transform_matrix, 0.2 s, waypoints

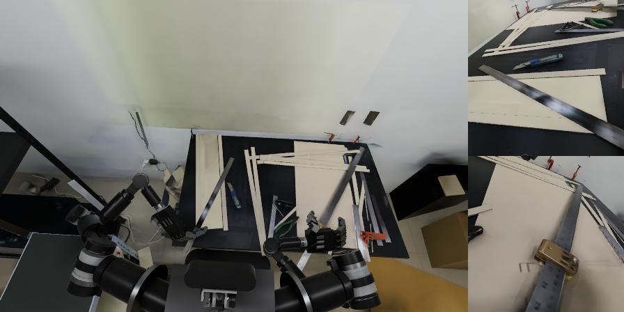R 341 -457 124, 77 3 -63, 30 87 40, 114, tips -112 -40 144, -162 -174 131, -136 -196 130, -109 -214 123. L 321 229 108, 77 -35 -53, -41 -91 2, 114, tips -112 42 144, -161 175 130, -136 197 130, -110 216 121. Camera -87 -24 1340, 54 1 -84, 5 -100 2
right matrix: -0.558 0.300 0.774 0.341 0.501 0.865 0.026 -0.457 -0.661 0.402 -0.633 0.124; gripper: 0.114; thumb: -0.112 -0.040 0.144; index: -0.162 -0.174 0.131; middle: -0.136 -0.196 0.130; ring: -0.109 -0.214 0.123
left matrix: 0.496 -0.406 0.768 0.321 -0.200 -0.914 -0.354 0.229 0.845 0.022 -0.535 0.108; gripper: 0.114; thumb: -0.112 0.042 0.144; index: -0.161 0.175 0.130; middle: -0.136 0.197 0.130; ring: -0.110 0.216 0.121

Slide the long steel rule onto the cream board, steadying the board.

right matrix: -0.559 0.300 0.773 0.341 0.501 0.865 0.026 -0.457 -0.661 0.402 -0.634 0.124; index: -0.161 -0.173 0.131; middle: -0.136 -0.195 0.131
left matrix: 0.578 -0.418 0.701 0.284 -0.211 -0.906 -0.367 0.212 0.788 0.065 -0.612 0.096; thumb: -0.112 0.041 0.144; index: -0.161 0.174 0.130; middle: -0.135 0.196 0.130
